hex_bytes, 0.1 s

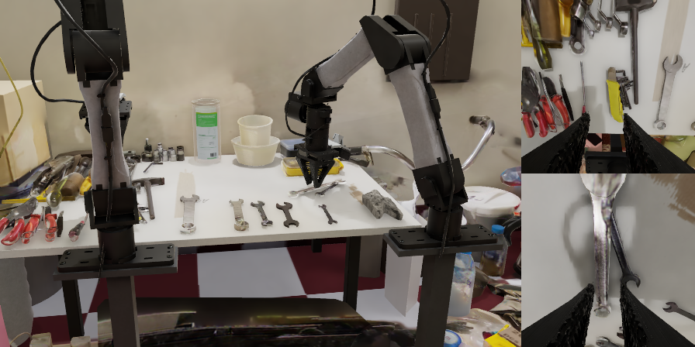R 133 425 1207, -4 100 3, 56 5 -83, 31. L -329 290 1071, -3 98 20, 99 0 13, 39. Camera 456, 0 32 95, 100 0 0

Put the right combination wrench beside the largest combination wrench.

8008008007F980A800A83800800800800800800925
